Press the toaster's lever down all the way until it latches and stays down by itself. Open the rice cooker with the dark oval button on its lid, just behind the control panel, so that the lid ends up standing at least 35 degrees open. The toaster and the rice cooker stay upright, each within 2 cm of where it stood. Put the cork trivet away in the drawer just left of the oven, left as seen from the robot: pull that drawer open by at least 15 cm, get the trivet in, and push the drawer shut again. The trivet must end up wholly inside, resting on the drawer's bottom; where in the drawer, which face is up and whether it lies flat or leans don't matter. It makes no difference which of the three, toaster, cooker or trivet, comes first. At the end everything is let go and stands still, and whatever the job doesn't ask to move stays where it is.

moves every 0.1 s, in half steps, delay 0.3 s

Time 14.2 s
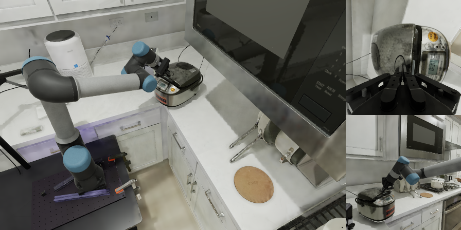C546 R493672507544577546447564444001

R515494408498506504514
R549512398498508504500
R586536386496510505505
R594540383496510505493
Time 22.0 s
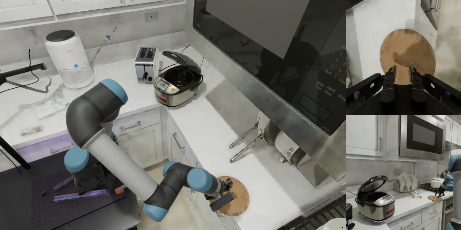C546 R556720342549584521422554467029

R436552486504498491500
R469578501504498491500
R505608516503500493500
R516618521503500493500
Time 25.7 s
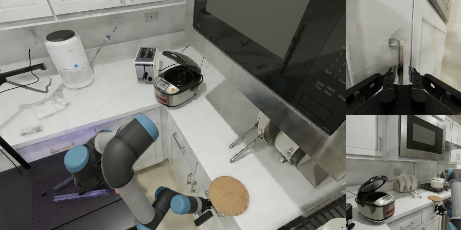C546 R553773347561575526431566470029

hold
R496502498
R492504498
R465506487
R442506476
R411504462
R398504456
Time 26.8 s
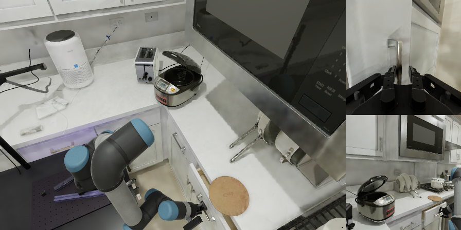C546 R538773340562574526432567470029

R388504455
R388504455
R391504456
R395504458
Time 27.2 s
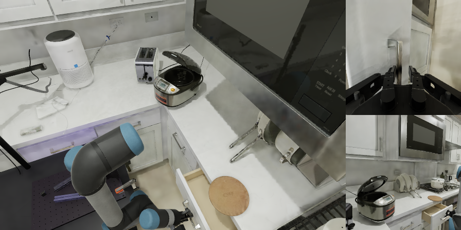C546 R519773332562574526432567470029

R409502466
R422502471
R449500483
R465500489
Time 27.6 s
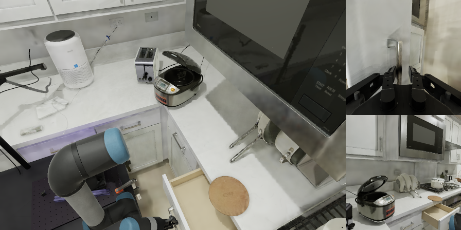C546 R501774323561575526432567470029

R483500496
R490500499
R497500502
R497500502
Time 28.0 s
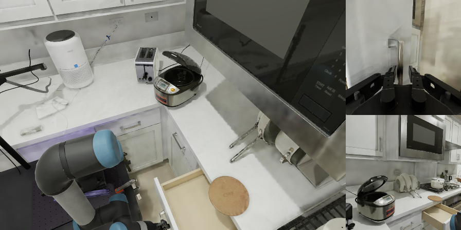C546 R492774320561575526431566470029

R497500502
R497500502
R497500502
R497500502
R490492499
R485484498
R471462492
R464448488
R472410482503500493500
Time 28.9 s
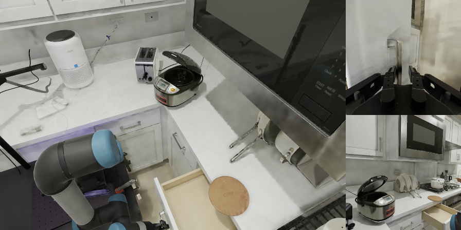C546 R491773319561575526431566470029

R488384481505500490500
R505366482506500484500
R514366481505500485500
R539388494506500484506
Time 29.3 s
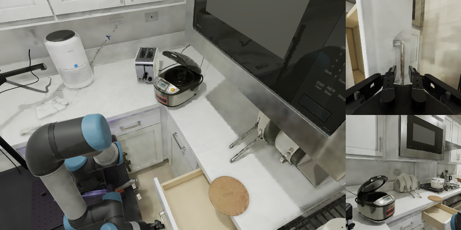C546 R487762317562573527433568471029

R561408506506500484506
R594446528508500483511
R615464538507500481506
R631482549509500480510
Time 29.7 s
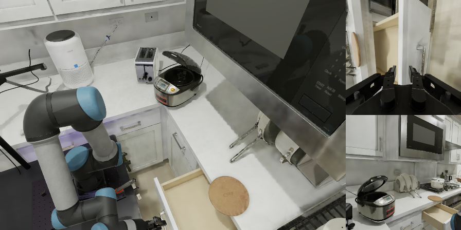C546 R491740315569566530440575474032

R632484551509500480505
R629488550510500482510
R626488548508500483505
R607490541507500486506
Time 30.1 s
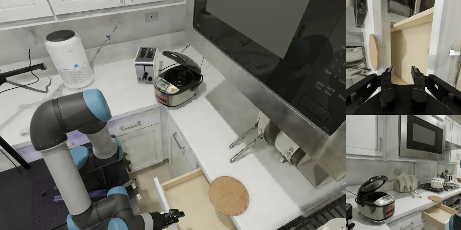C546 R512733322576556533449583478043

R588492534506500487500
R557494523505500492500
R537496514503500493500
R516498506
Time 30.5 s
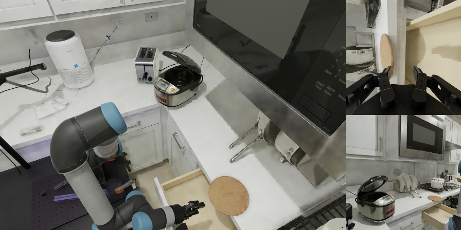C546 R534731330582546535458589482050

R507500503
hold
hold
hold
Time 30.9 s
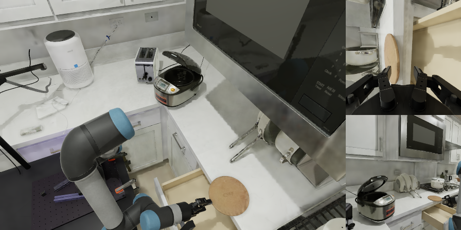C546 R540731332583542536461591483051

R504500502
R510500505
R525502510
R536504515
R549508521498500501493
R557508525498500501493
R545492519500500500477
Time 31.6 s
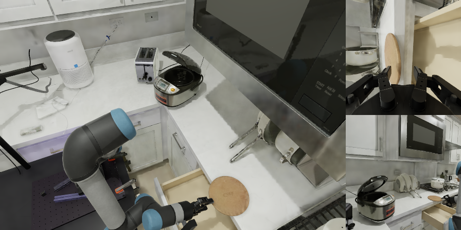C546 R543731334583542536461591483051

R526476512501500502483
R509458504500500500474
R507452503500500500489
R506444501500500500481
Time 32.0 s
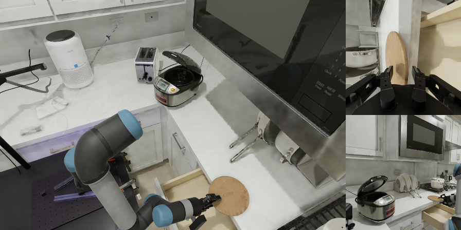C546 R552731337583543536461590483036

R507440503500500500490
R506434501500500500483
R503436501500502500488
R502448499500500500489
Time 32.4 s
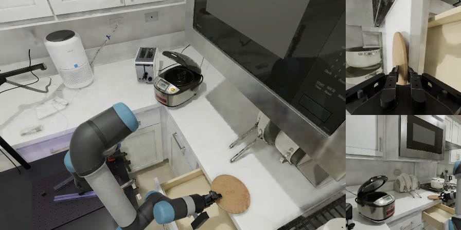C546 R553722338583543536461590483015

R500462500499500498490
R500480500499500498491
R499488498500502500491
hold
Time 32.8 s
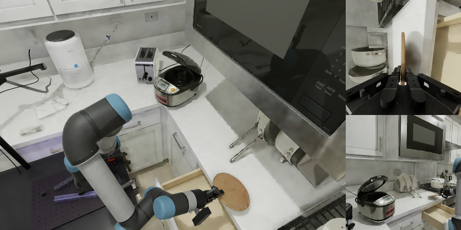C546 R554713338583543536461590483009

hold
hold
hold
hold
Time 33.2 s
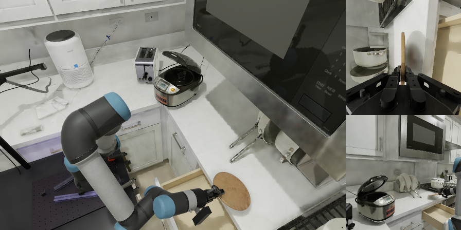C546 R554711338583543536461590484009

hold
hold
hold
R492500498
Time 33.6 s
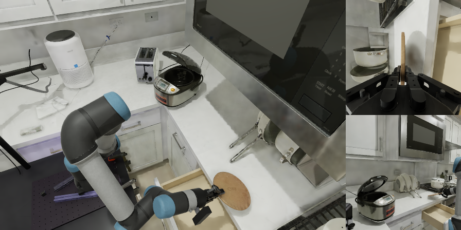C546 R554710338583543535461590484009

R482498495498500501491
R457494489498500504491
R438492485497500507491
R409488477496500509491
R395484472496498509491
R381480469495498510491
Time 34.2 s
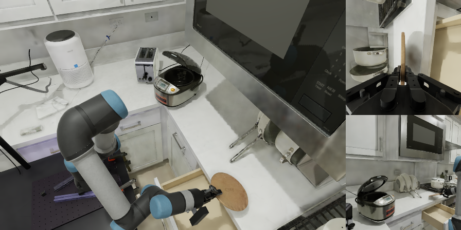C546 R549710337583544535459590483009

R380482468495500510491
R401504478493500512491
R423526487494500513491
R469568508494500513491
